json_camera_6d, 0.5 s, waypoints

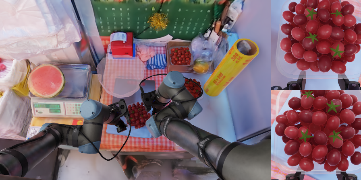R 75 116 992, -28 51 82, -33 -85 41, 56. L -58 156 970, 37 28 88, 34 84 -41, 56. Camera 979, 1 -44 -90
{"right": {"position": [0.075, 0.116, 0.992], "rotation": [-0.900, 0.157, -0.406, -0.334, -0.847, 0.413], "gripper": 0.056}, "left": {"position": [-0.058, 0.156, 0.970], "rotation": [0.863, -0.456, -0.217, 0.341, 0.843, -0.415], "gripper": 0.056}}

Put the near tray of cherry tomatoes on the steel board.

{"right": {"position": [0.069, 0.120, 1.004], "rotation": [-0.897, 0.157, -0.413, -0.336, -0.849, 0.408], "gripper": 0.056}, "left": {"position": [-0.060, 0.162, 0.983], "rotation": [0.862, -0.453, -0.226, 0.339, 0.848, -0.408], "gripper": 0.056}}
